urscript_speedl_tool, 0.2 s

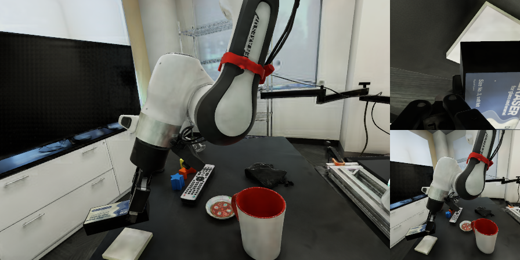R -174 273 348, -44 89 -11, 24 0 -97, 51. Camera 357, -4 29 96, 99 12 0

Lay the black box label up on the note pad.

speedl(in_tool([0.005, 0.004, 0.008, 0.00, 0.00, 0.00]), a=5)
rq_move(221)
